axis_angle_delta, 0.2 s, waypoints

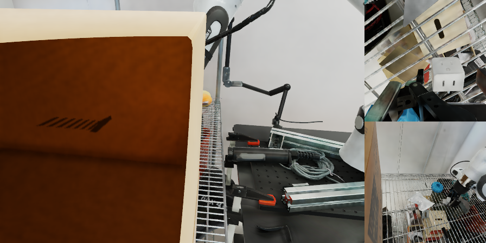R 632 38 24, -2 2 -100, -87 48 2, 73. Camera 402 604 482, 16 -88 -45, -98 -17 0

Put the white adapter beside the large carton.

position: 0.7 0.1 -1.2; rotation: -0.91 -0.37 -0.20 1.2; gripper: 7.3
